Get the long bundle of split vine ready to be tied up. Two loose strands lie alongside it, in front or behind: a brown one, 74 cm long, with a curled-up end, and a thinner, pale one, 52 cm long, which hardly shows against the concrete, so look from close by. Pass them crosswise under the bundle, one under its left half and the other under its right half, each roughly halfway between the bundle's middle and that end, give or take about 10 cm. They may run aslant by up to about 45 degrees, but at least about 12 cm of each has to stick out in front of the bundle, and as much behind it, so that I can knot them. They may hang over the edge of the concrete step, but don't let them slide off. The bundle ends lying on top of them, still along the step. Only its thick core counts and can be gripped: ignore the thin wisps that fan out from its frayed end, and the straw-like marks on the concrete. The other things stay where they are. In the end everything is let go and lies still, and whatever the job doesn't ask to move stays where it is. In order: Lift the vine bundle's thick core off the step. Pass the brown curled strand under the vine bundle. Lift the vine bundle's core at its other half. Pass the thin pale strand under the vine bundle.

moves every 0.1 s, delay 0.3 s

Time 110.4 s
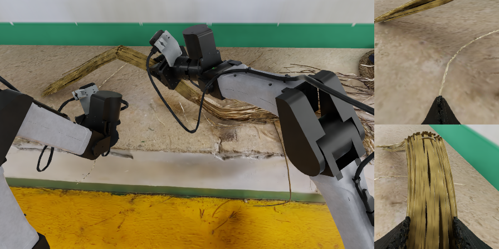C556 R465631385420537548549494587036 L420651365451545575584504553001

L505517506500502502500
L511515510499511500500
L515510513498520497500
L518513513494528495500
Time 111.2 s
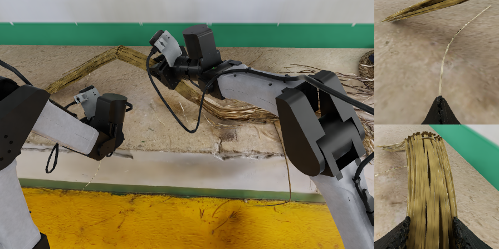C556 R465631385420537548549494587036 L417656365447544573583507556001

L531497517496535492500
L530498513497532493500
L528497510499524494500
L525496507500518496500
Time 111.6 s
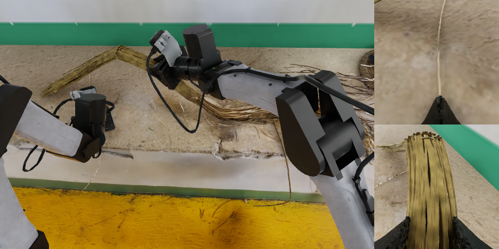C556 R465631385420537548549494587036 L418659368470554579595506531001

L522496505501513496500
L519496505502511497500
L517496505502509497500
L516496505502508497500
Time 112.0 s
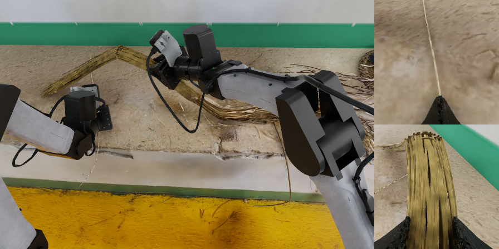C556 R465631385420537548550494587036 L421659369485558580599504516001

L514496504502507497500
L511496504502505497500
L507496504502503498500
L504496503
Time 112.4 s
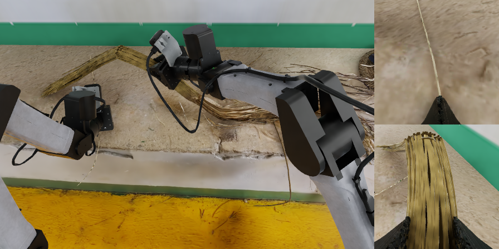C556 R465631385420537548550494587036 L423659370489558581599503511001

L501497503
L500497503
L499497503
L499497502
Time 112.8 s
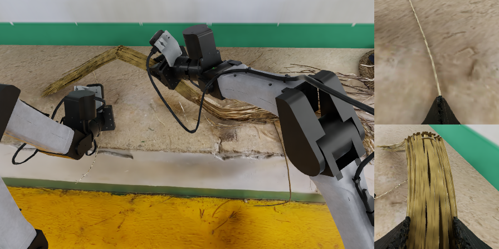C556 R465631385420537548550494587036 L425659370493558581600501507001

L499497502
L499498502
L499499501
hold
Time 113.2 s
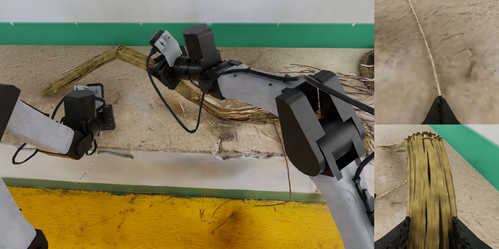C556 R465631385420537548550494587036 L425659370494558582600501507001

hold
hold
hold
hold
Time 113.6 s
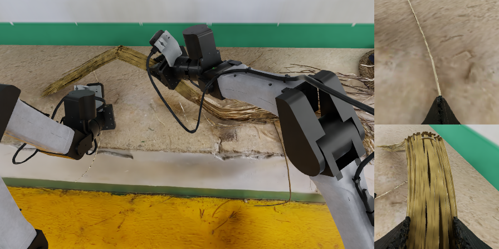C556 R465631385420537548550494587036 L425659370494557582600500507001

R499511498498500497490
R498521497497500493490
R497534495495499490490
R498544493493499486490 L500501501
R497552489491498484490
R497555486490498482490 L500501501
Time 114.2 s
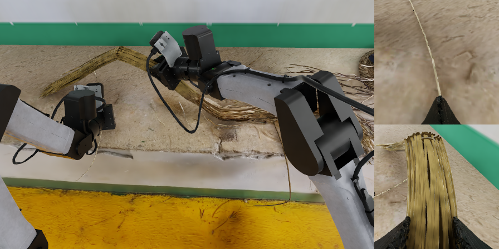C556 R465632386421538548550494586036 L425658370493557582600501508001

R499557484489498482490 L500502500
R502561484488498482490 L500503500
R506559485488499484490 L500503500
R508557487489499486490 L500503500
